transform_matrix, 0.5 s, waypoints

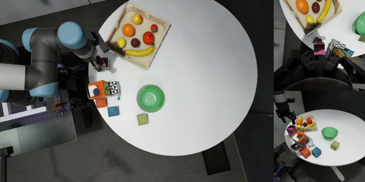R 420 50 205, 0 0 -100, 33 -94 0, 77. Camera 562 -201 990, 2 8 -100, 97 -22 0
matrix: 0.944 0.331 -0.001 0.420 0.331 -0.944 -0.001 0.050 -0.002 0.001 -1.000 0.205; gripper: 0.077

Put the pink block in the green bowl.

matrix: 0.944 0.331 -0.002 0.418 0.331 -0.944 -0.001 0.051 -0.003 0.000 -1.000 0.154
